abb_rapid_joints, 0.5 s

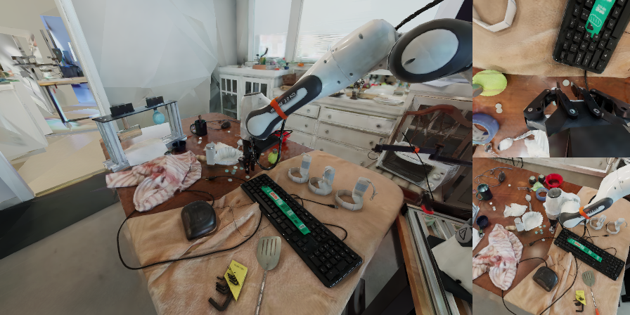R joints -9 45 3 -88 -4 132 8, 700 -84 39, -1 0 -100, 23 97 0, 30. Camera 389 539 522, 45 -73 -51, -85 -52 -1
MoveAbsJ [-9.3,45.2,2.6,-87.7,-3.7,132.4,8.0], vmax, fine, tool0;
g_MoveTo 29.7;

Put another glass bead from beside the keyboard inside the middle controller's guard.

MoveAbsJ [-8.4,48.1,2.4,-85.7,-3.8,133.4,8.6], vmax, fine, tool0;
